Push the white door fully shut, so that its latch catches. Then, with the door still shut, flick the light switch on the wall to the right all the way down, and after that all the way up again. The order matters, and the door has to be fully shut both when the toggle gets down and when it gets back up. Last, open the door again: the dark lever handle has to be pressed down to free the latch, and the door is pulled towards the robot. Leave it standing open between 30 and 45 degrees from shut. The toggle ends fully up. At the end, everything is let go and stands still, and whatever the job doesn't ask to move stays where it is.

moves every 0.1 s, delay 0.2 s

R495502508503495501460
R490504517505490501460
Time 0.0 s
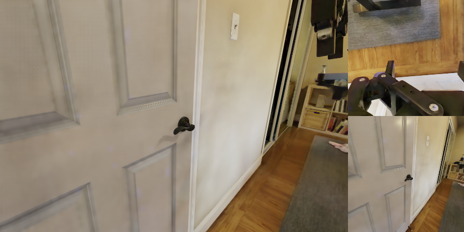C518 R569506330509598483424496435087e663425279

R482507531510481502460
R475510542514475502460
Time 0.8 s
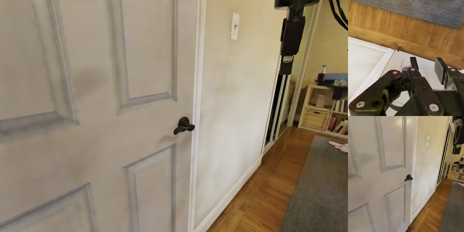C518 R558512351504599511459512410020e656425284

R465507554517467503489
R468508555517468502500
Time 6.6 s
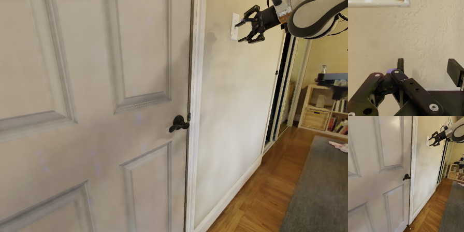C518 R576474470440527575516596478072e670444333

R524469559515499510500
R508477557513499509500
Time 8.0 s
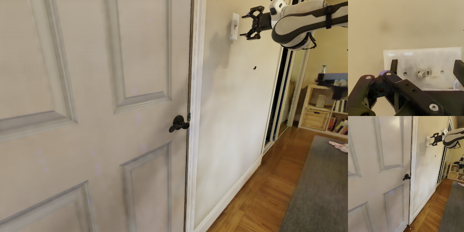C518 R587464503440503580500600496078e671475356

R487500496
R495501499
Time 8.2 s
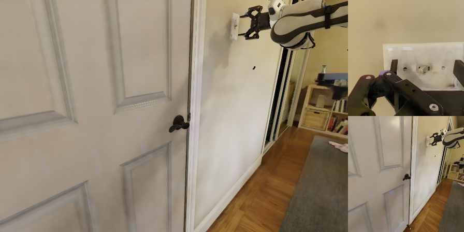C518 R583463501439503579501600497078e670475357

hold
R504501501
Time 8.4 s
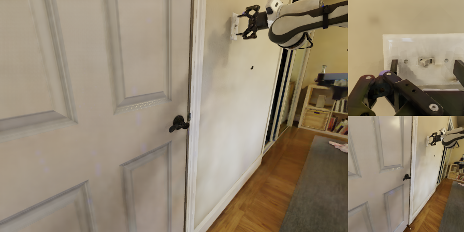C518 R581463501438503579502600497078e669475357

R504501501
hold
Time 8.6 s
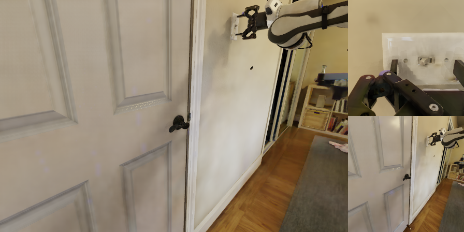C518 R581464501439503579502600498078e669475357

R500499498
R500498498
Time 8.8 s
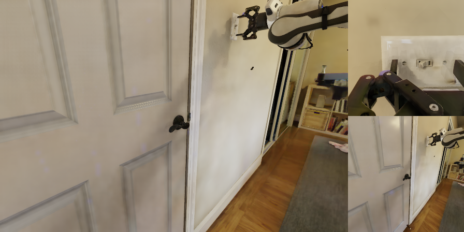C518 R582464502439503579503600498078e669475357

R500498498
R500498498
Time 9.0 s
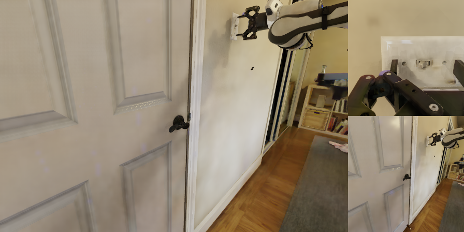C518 R582464502439503579502600497078e669475357

R500499498
hold
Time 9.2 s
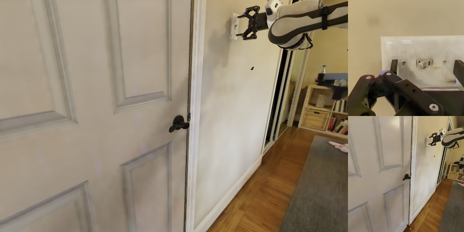C518 R582464502439503579502600497078e669475357

hold
hold
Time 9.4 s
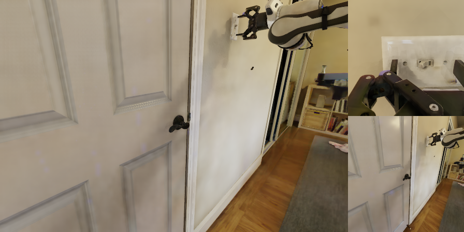C518 R582464501439503579501600497078e669475357

hold
hold
R499501498
R499501498
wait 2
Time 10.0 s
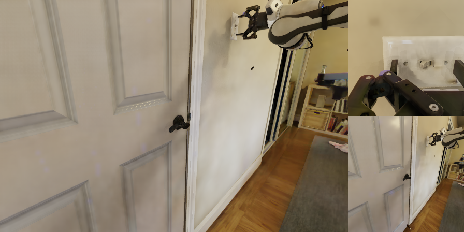C518 R582464501439503579502600498078e669475357

hold
hold
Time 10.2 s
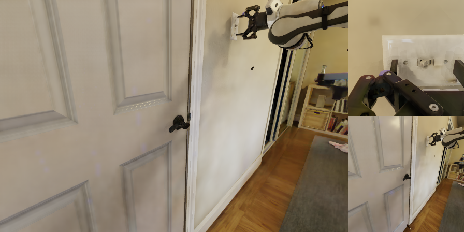C518 R582464501439503579502600498078e669475357

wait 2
R500500499499499500460
R499500498499499499460
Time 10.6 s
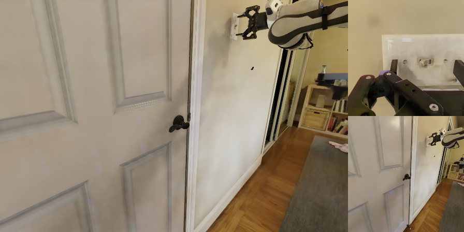C518 R582464501439503579502600497077e669475357

R499501498499499499460
R499502499499499499460
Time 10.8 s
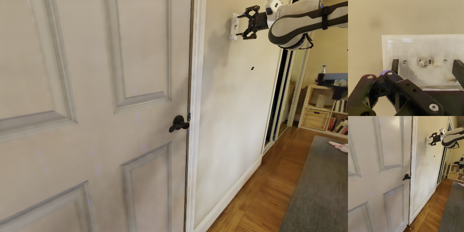C518 R582464501439503579502600497066e669474356

R499506501499499499463
R500509502498499499472
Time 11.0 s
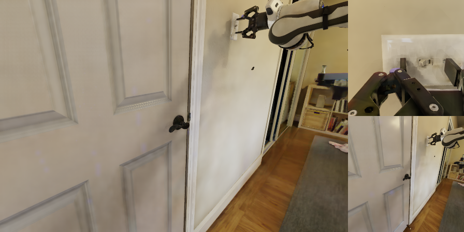C518 R582464501439503579502600497048e669474356

R500511503498499499481
R500509504498499499491
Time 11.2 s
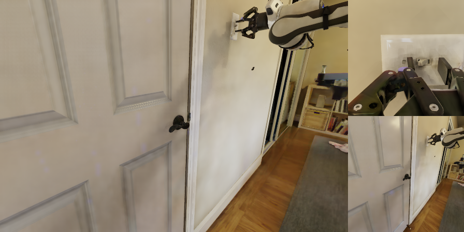C518 R582464501439504579502600497029e670474356

R500512504
R500515505
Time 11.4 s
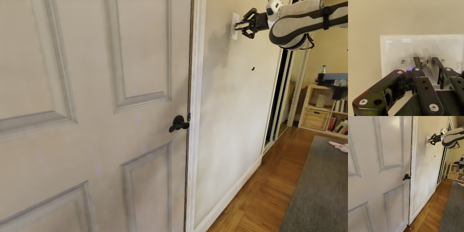C518 R582464501439504579502600497019e670474356

R501518506497500499500
R501520506497500499500
R501519506497500499500
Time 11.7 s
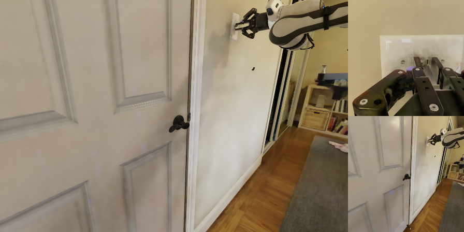C518 R582465501439504579503600497019e670474356

R500516505
R499513505
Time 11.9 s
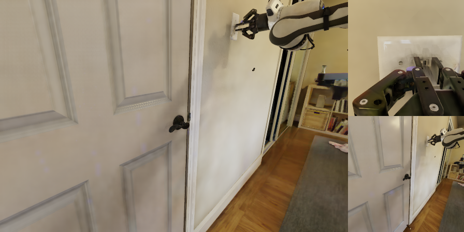C518 R583466501439505579503600496019e670474356

R499510504
R499509504
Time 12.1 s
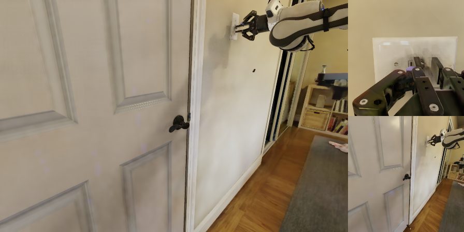C518 R583467501439505579503600496020e670475356

R499509504
R499509504
R499509504
R498499502499499500500
R497490499501499501500
R496486498
R495482497
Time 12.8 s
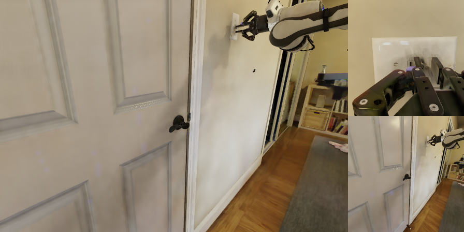C518 R583467501439506579503600495020e670475356

R496480497502499501500
R496479497
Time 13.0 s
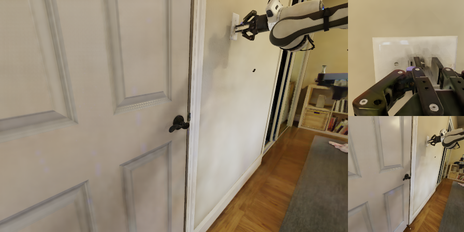C518 R582467501439505579503600495020e670474356

R497480498503499501500
R498480499
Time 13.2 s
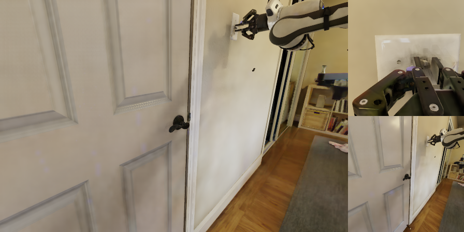C518 R582465500438505579502600496020e670474356

R499482499
R500481500
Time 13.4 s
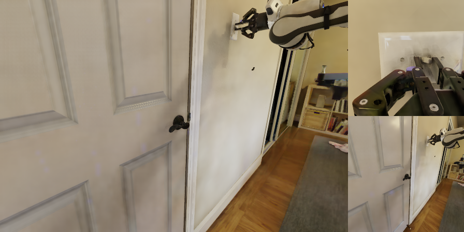C518 R581464500438505578502600496020e670474356

R499480499503500501500
R499480499503500501500
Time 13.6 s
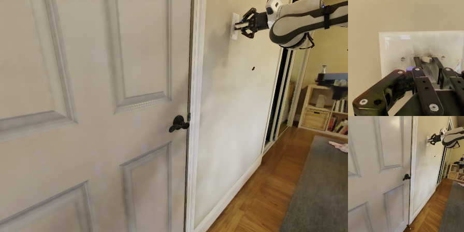C518 R581464500438505578503600496020e670474356

R499480499503500501500
R499480499503500501500
R499480499503500501500
R499480499503500501500
R499480499503500501500
R499480499503500501500
R499481499503500501500
R499485500
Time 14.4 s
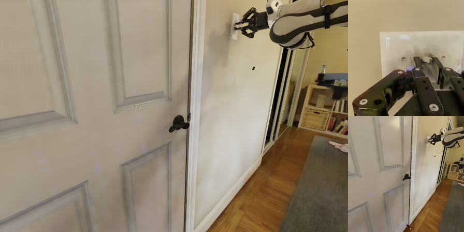C518 R581463500438505578502600496020e670474356

R500500500500500500500
hold
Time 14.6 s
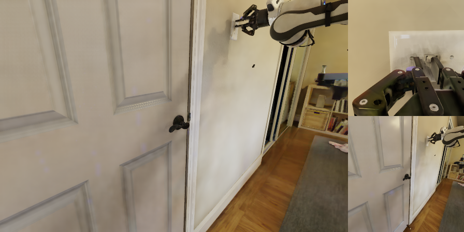C518 R581461500438504578502600497020e670474356

hold
hold
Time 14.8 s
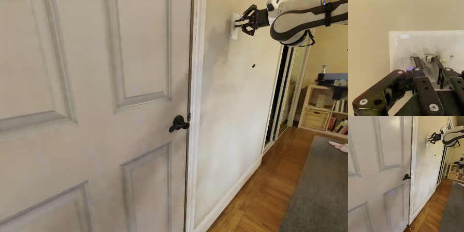C518 R581461500438504578502600497020e670474356

R503505498500500500535
R505511495500500500535
R513516488500500500533
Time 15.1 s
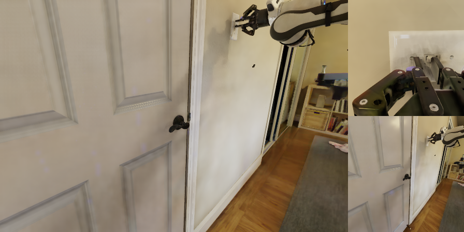C518 R581461500438504578502600497021e670474356

R520524482499500500524
R524532459493500495515
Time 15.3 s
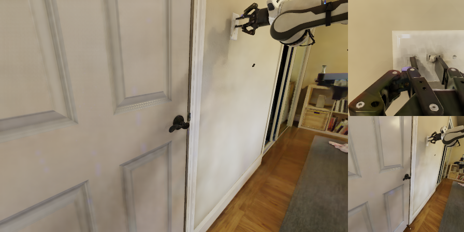C518 R582459499438502578501600499039e671473356

R527538439488501491507
R512550428484500487500
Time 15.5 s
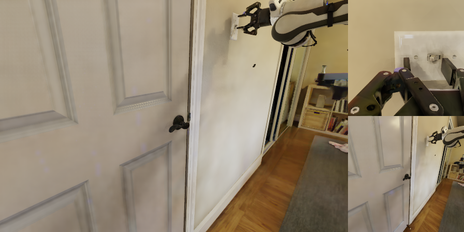C518 R584460497438500578500600499055e674470354

R500562425481500485500
R487573430479500484500
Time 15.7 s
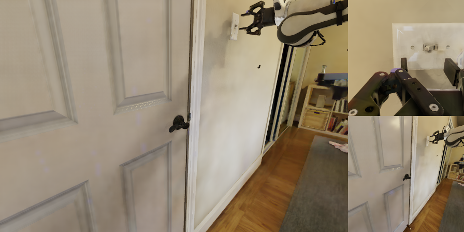C518 R583461488436505577503600496055e677463349

R480579436480500485500
R477579441480500486500
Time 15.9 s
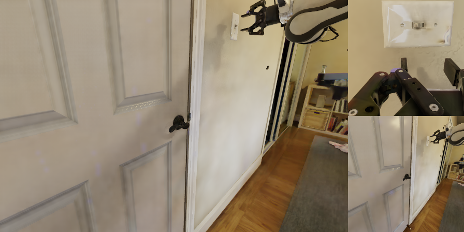C518 R578467478435515574510599489055e677454343

R477577445481500487500
R476573448482500488500
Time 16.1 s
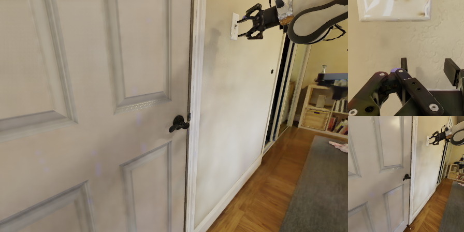C518 R571476469434525571516597481055e674449338

R476571450483501488500
R476569450483501488500
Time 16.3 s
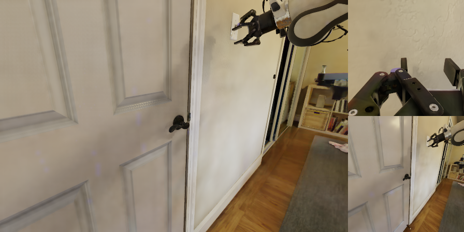C518 R564484461433533567522594475055e671446336

R475567451484501488500
R476565451484500488500
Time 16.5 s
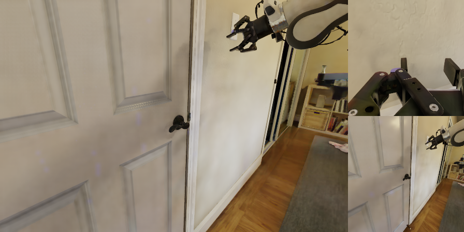C518 R557493453434541562527591468055e667444334

R477565452484500488500
R477565453484500488500
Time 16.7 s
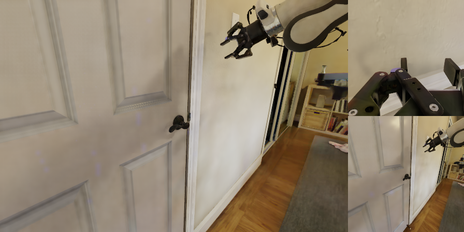C518 R549500445434549558532587463055e662442332

R477565454484500488500
R476564454485500489500
